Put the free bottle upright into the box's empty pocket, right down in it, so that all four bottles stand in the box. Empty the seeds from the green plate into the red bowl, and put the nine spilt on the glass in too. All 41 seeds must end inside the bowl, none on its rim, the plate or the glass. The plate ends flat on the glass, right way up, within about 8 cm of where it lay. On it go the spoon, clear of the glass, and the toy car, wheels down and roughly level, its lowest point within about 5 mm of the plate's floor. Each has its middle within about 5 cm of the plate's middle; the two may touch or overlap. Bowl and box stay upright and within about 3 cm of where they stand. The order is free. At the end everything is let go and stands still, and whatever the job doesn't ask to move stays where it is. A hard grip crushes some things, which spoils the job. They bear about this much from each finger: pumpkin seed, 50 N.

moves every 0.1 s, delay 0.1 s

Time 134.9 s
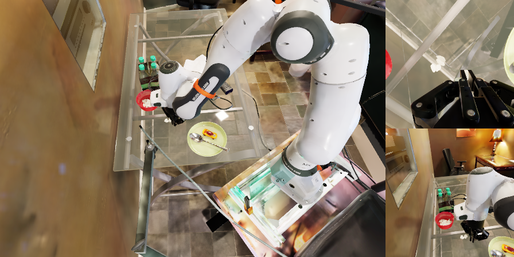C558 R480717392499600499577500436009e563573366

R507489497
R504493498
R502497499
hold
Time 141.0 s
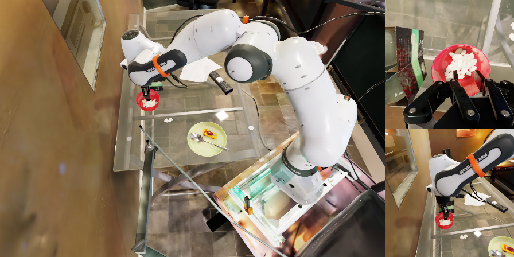C558 R445710427501600500521500402035e543599376

hold
hold
R498501501
R498501501
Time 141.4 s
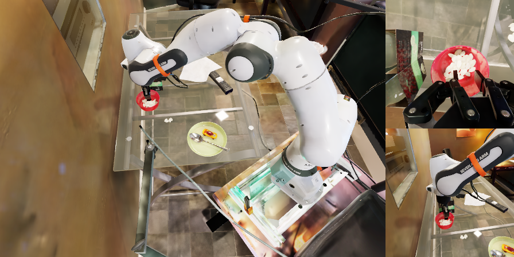C558 R446710427501600499521499402035e543598376

R498501501
R498501501
R498501501
R498501501
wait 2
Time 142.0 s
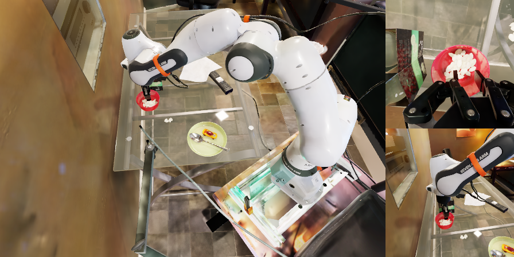C558 R445710427500600499522499402035e544598376

R503501497500498501500
R506501493500496501500
R516500481500492500500
R525498471500488500500
R523495475500490499500
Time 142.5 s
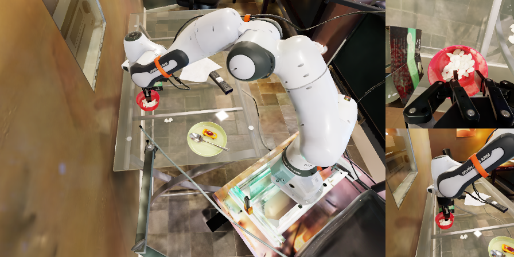C558 R446712425499600499526499404035e544596376

R529494471500488499500
R532494470501486499500
R534495469501485499500
R536503468502484499500
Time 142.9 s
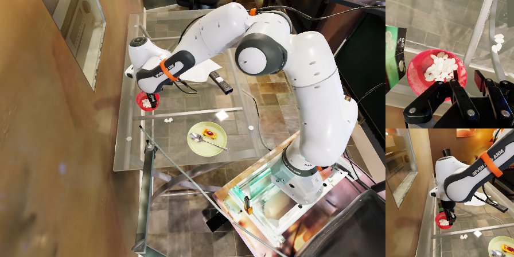C558 R453712415499600497540498408035e549589373

R535509470502484499500
R532513474503485499500
R526516480503488499500
R520515487503491500500
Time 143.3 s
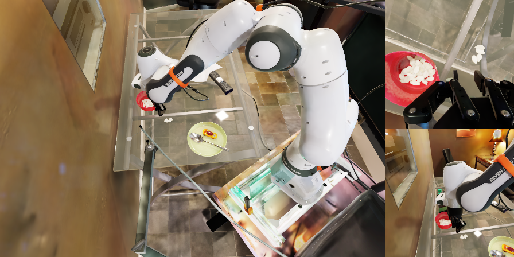C558 R461716406500600497551497414035e552584371

R514513492503494500500
R510510496503495500500
R507507498502496500500
R505505500502496500500
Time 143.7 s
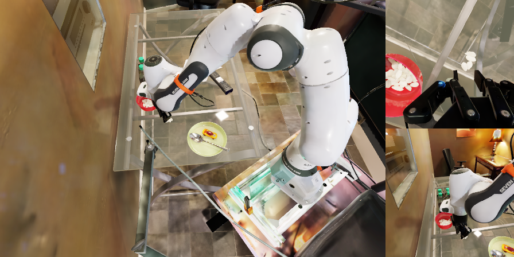C558 R465721402499600497556498417035e553583371

R504504501502497500500
R503504501503497500500
R503505500503497499500
R502504500502497499500
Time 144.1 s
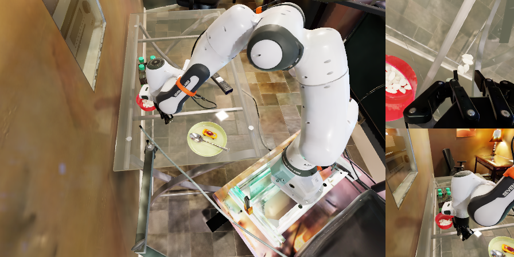C558 R467723401499600497557498418035e553583371

R500502501502498499500
R498501503
R498500504
R497500504
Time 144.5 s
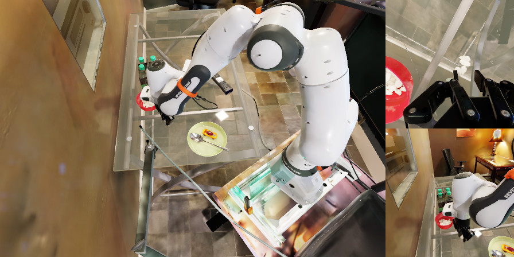C558 R468724400500600497558497419035e553583371

R497500504
R497500504
R497500503
R497500502
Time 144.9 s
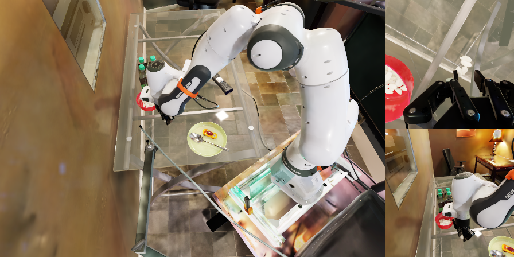C558 R468724401500600498560499420035e553583371

R497500502
R497500502
R498500501
hold
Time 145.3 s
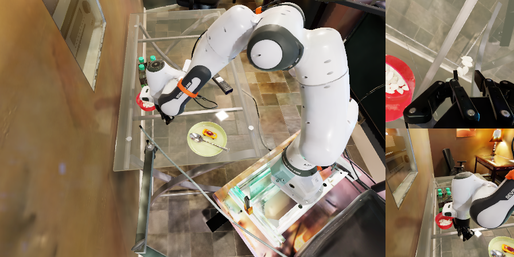C558 R467724401500600499559499419035e553583371

hold
hold
hold
hold
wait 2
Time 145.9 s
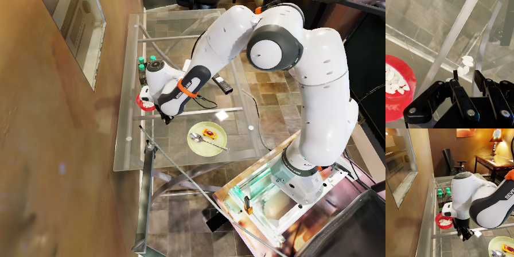C558 R467724401500600499559499419035e552583371

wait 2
R500502501
R500504502
R500505502
R500506502
R500506502
R500506502
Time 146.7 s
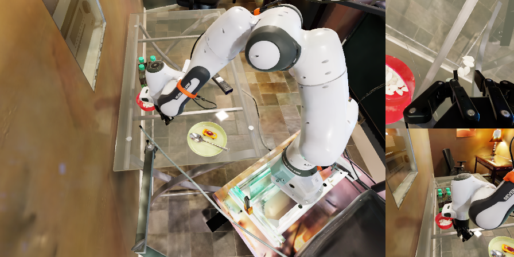C558 R467725401500600498559499419035e552584371

R500506502
R500506502
R500505502
R500505502
R500505502
R500505502
R500505502
R500505502
R500505502
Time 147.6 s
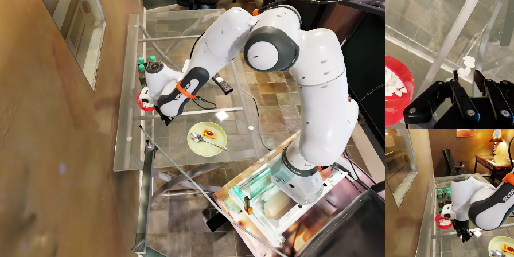C558 R467726401501600499559499419035e551585371

R501505501
R501505501
R501505501
R501505501
R501505501
R501505501
R501505501500500501473
R501505501500500501473
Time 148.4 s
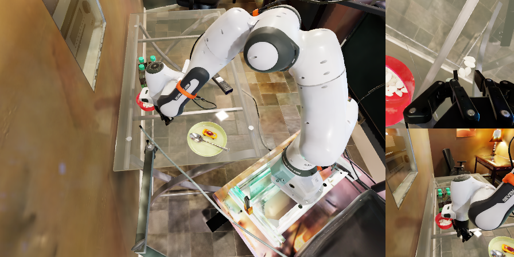C558 R467726401500600499559499419034e551585371

R501505500500500500475
R503503498500500500485
R503503498500500500489
R503503498500500500489
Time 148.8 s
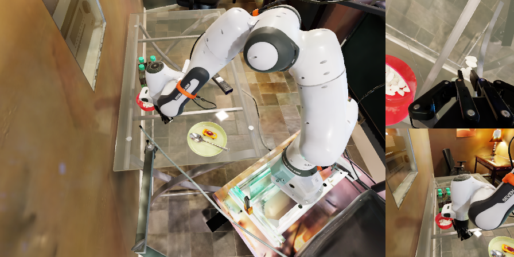C558 R466726402500600499559500419019e551585371

R503503498500500500489
R503503498
R503503498
R503503498
R503503498
R503500498
R503497498
R503489498
R503481498
R503469498
R504457498
R505460497
R507467495
R508477493
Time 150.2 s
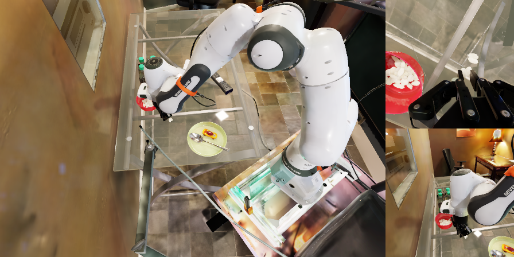C558 R465720403499600501559502419018e553583370

R509484491497500499490
R509487491497500499490
R508488492
R507490494
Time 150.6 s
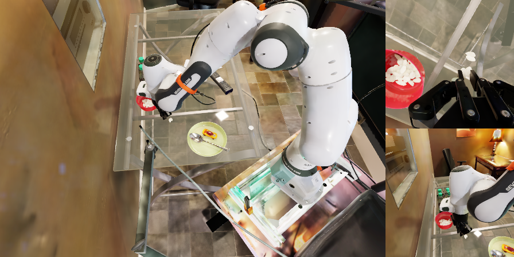C558 R465717402500600500559500419018e555580369

R506494497
R504497499
hold
R499502500
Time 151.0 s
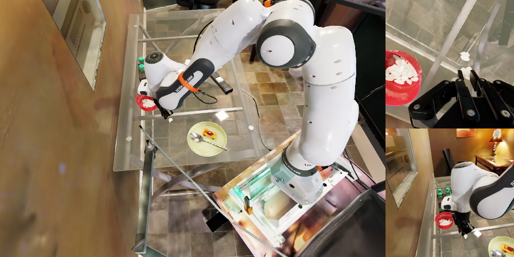C558 R468715401500600499559499419018e556579368

R498502500
R497502500
R497502501
R497502501
R497502501
R497502501
R497502501
R497502501
R494499505500498500490
R490497509500496500490
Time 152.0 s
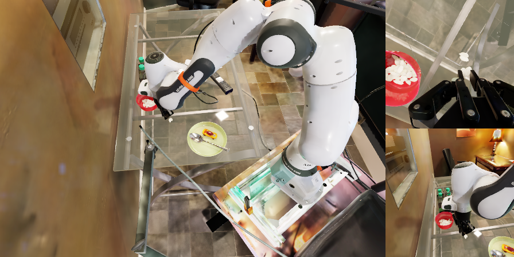C558 R468715401500600499560499420017e556579368

R482491520500491500491
R475486529500487499500
R477487528500488499500
R473491532500487499500
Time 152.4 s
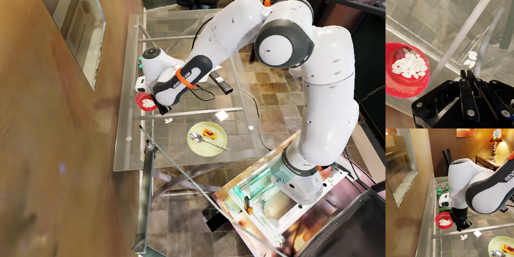C558 R463711406499600499566500425008e556580370

R471496534499485499500
R469500535499484499500
R467504538500483498500
R465508540500482498500
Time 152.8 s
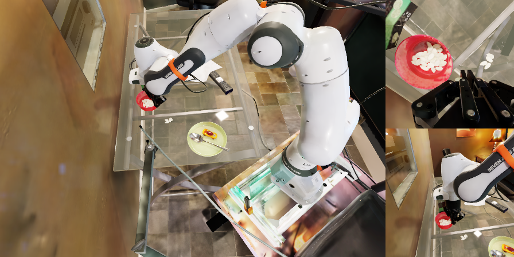C558 R456708414498600499577500436008e553585373

R470509535501484498500
R474517530501487499500
R479524526501488498500
R485526520501491498500
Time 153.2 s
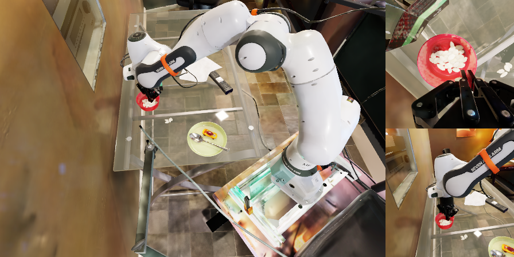C558 R448711423498600498586500449008e548595379

R489526516502493498500
R493518512502496498500
R495509509502497498500
R496503508502498499524
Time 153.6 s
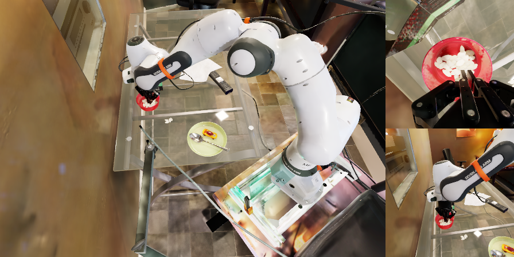C558 R446718425499600497589500454008e545601381

R498500507502499499524
R499499506502499498522
R500500505502499498513
R500501504
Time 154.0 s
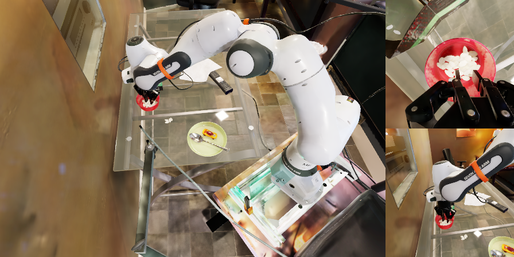C558 R445717426499600498589500455032e545602381

R500502503
R500502502
hold
hold
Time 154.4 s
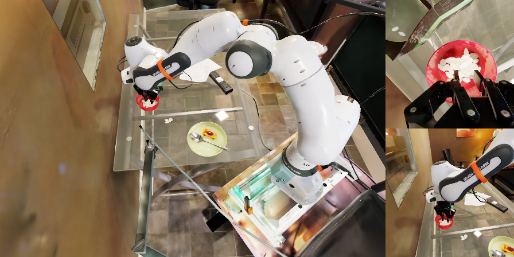C558 R445718427500600499590499456032e544603381

hold
hold
hold
R501494499
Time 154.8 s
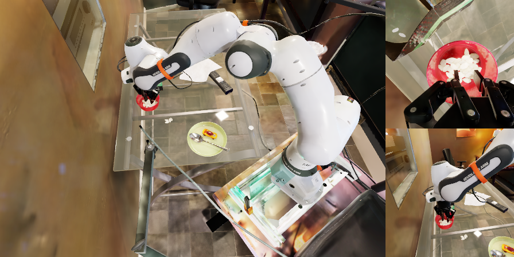C558 R445718427500600499589499455032e544603382

R501488499
R501479500
R502471500
R504475499
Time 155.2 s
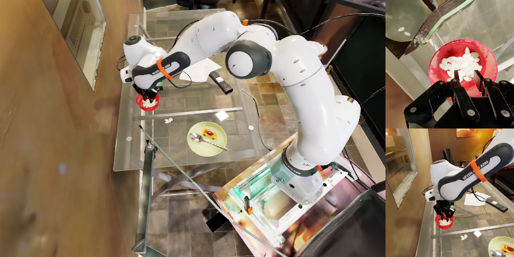C558 R444715428500600499589499455032e545602381

R505481498
R505489497
R505495497
R505497496
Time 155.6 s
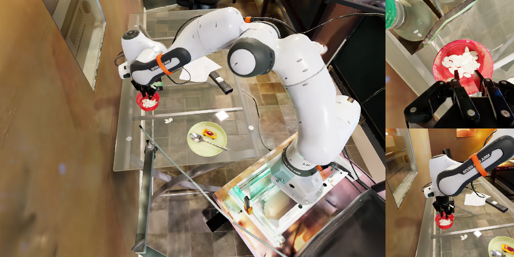C558 R444711428500600499589500455032e545600381

R505497497
R505497497
R505497497
R504498498
R502499498
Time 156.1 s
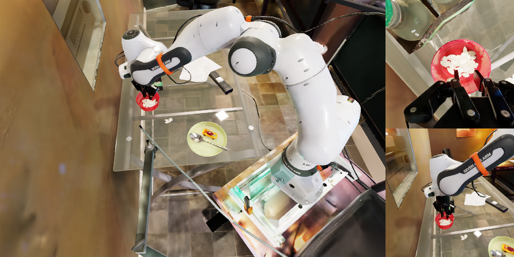C558 R445710427501600499589499455032e546599381

hold
hold
R498501501
R498501502
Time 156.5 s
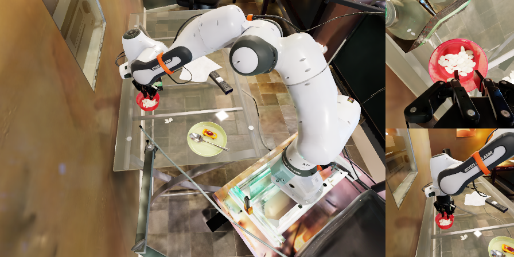C558 R445710427501600498589499455032e546599380

R498501502
R498501502
R498500501
R497500501
R497500501
R498501501
hold
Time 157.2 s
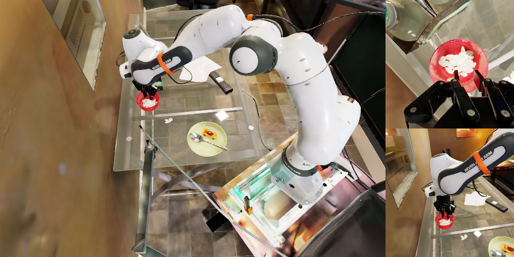C558 R445710427500600499589499454032e546599380

hold
hold
hold
R501501497500502500506
R503501495500504500506
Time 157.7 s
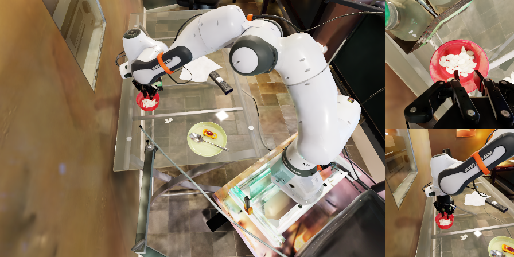C558 R445710427500600499589499455033e546598380

R508501489500511500505
R514500484500517500500
R521498478501522499500
R527496474501526499500
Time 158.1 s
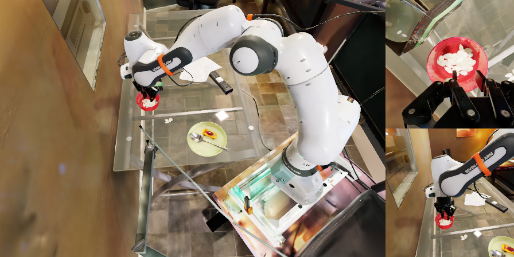C558 R446712424499600498583500444038e547596379

R530494472501528498500
R532493470501528499500
R533493470501529499500
R533494469501529499500
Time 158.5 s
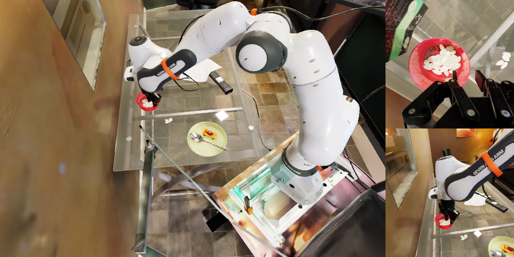C558 R452711418499600498568499427038e549590375

R532499470501529499500
R531504470501528499500
R529512472501528499500
R526516474500526499500
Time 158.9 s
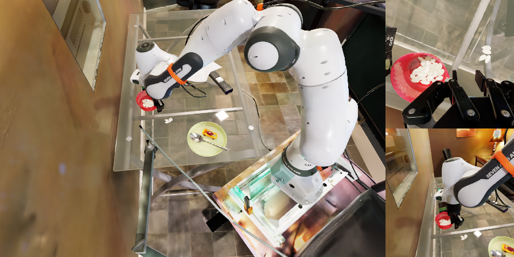C558 R460713410499600499542499409038e552584370

R520515479500520499500
R516514483500515499500
R512512486501511500500
R509510488501508500500
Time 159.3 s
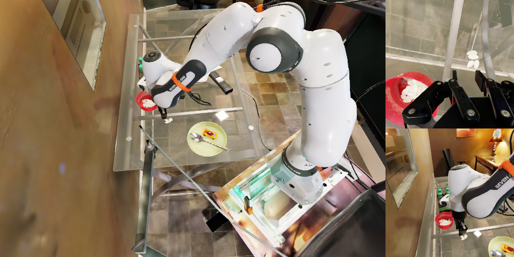C558 R465718406499600499527499404038e552583369

R508508488501507500500
R506506489500506499500
R505506489500505499500
R504506490500504500500
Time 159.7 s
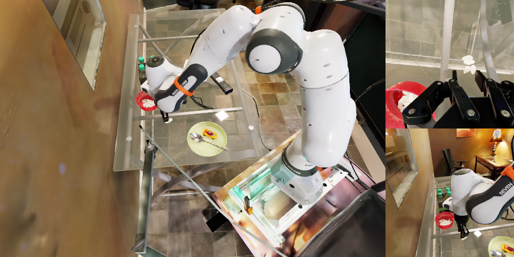C558 R467722404499600499521499402038e551583368

R504507490500504500500
R504506491500504500500
R502504492500503499500
R501502493
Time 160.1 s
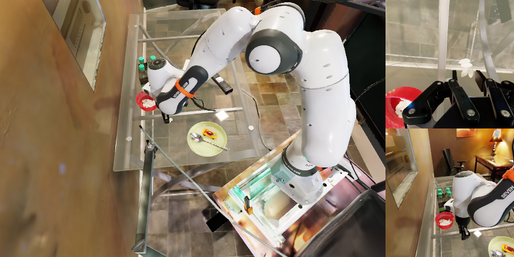C558 R468724403499600499518499402038e551583368

R499501494
R499501494
R499501494
R499501495
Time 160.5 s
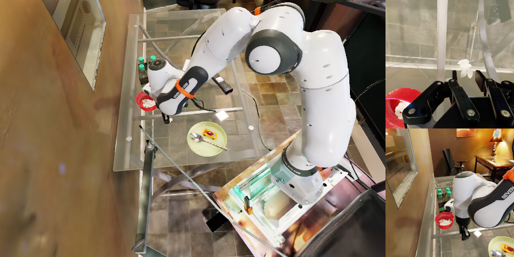C558 R468724402499600499517499401038e551583367

R500501496
R501501498
hold
hold
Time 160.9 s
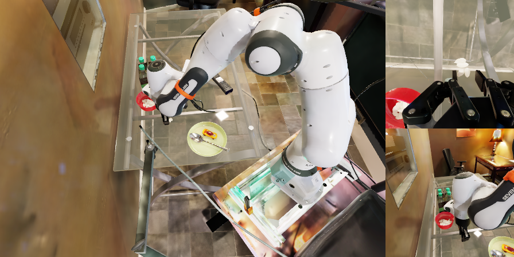C558 R468724401499600499516499401038e551583367

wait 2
R500502502
R500503502
R500505502
R500506502
R500508503
R499508503
R498508503
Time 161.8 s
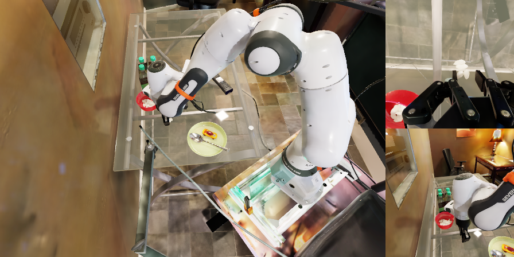C558 R469725401500600499516499401038e551583367

R498507504
R497506505
R496504505
R496504505
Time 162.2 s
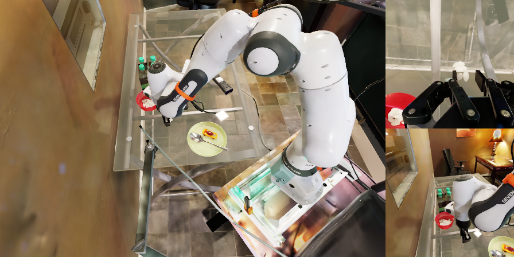C558 R469726400501600498516498401038e550583367

R496504505
R496504505
R496504505
R497504504
R497504503
R498504502
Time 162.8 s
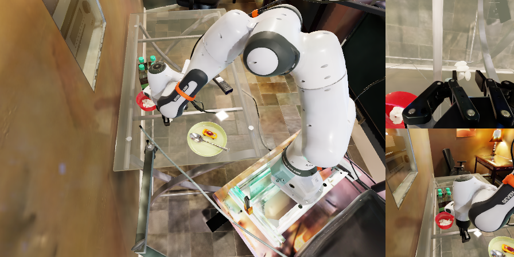C558 R469726401500600499517499401038e550584368

R499504501
R499504500
R499504500
R499504500
R500504500
R500504500
R500504500
R500504500
R500504500
R500504500
R500504499500500500470
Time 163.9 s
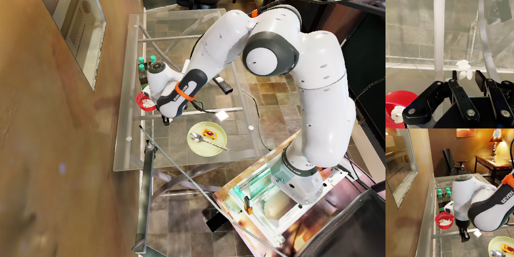C558 R468726402500600499516499401038e550584368

R500504499500500500470
R501504499500500500472
R502504498500500500482
R503502498500500500489
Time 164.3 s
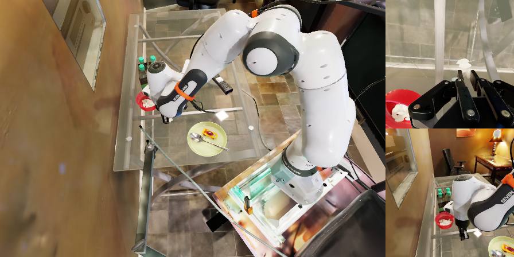C558 R467726402499600500516500401019e550584368

R503501498500500500489
R503501498500500500489
R503501498
R503501498
R503501498
R503501498
R503501498
R503501498
R503501498
R503501498
R503501498
R503501498
R503501498
R503501498
R503501498
R503501498
R503501498
R503501498
R503501498
R499500497
R496498497
R490498496
R486498495
R486499495
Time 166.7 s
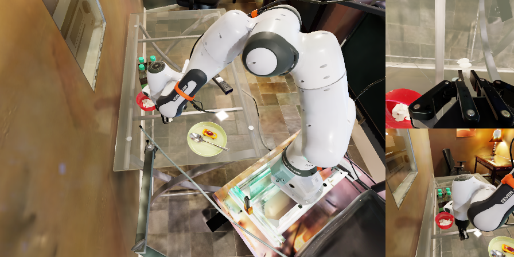C558 R466726402499600500516500401018e550584368

R486499494
R500500500
hold
R506500500
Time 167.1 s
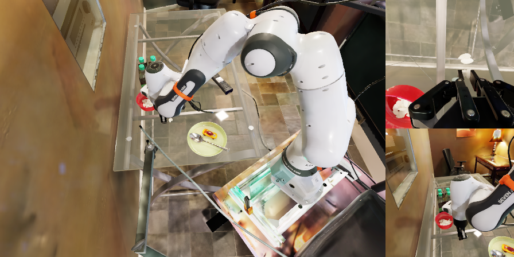C558 R465726402498600500516500401018e549585368

R506500500
R506498500
R506495500
R502495500
R498494499
R497494499
R495495498
R493495497
R491496496
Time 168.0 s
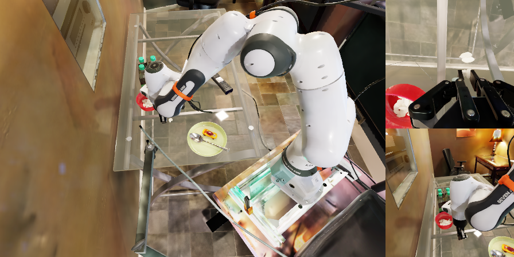C558 R464726403498600500516500401018e549585368

R492496495
R495496495
R497496494
R500500500500500500490
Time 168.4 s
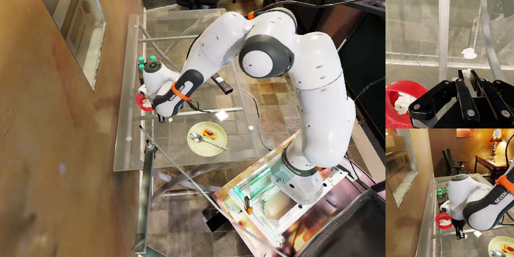C558 R463726403498600500516501401018e548586368

hold
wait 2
R500500500500500500516
R500500500500500500516
R500500500500500500516
